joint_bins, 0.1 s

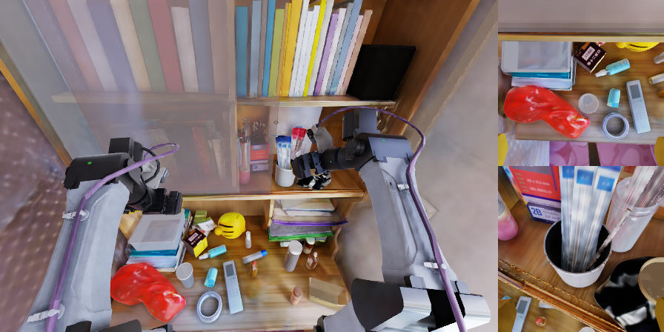R joints -8 86 113 -69 -25 -22, 366 -191 568, 73 33 -60, 42 -91 1, 88. L joints 13 77 97 -82 5 12, 276 257 475, 47 2 -88, 0 -100 -2, 93. Camera -83 21 872, 82 -5 -57, -4 -100 3

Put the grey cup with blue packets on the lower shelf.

128 128 127 129 128 128 244 128 128 128 128 128 128 255
